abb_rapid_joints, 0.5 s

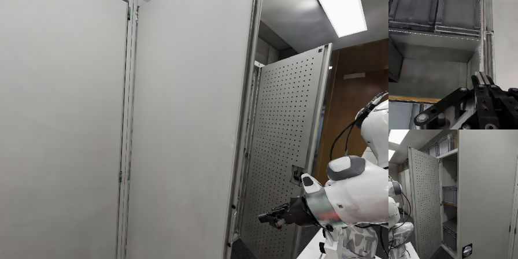R joints 68 -22 19 -148 -54 123 109, 181 420 514, 76 6 -64, -13 99 -6, 0. Camera -48 903 835, 80 -59 -9, -58 -81 9
MoveAbsJ [67.6,-21.9,19.2,-147.7,-53.9,122.8,109.3], vmax, fine, tool0;
g_MoveTo 0.0;

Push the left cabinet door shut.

MoveAbsJ [65.9,-1.1,27.0,-130.7,-69.3,106.9,127.4], vmax, fine, tool0;
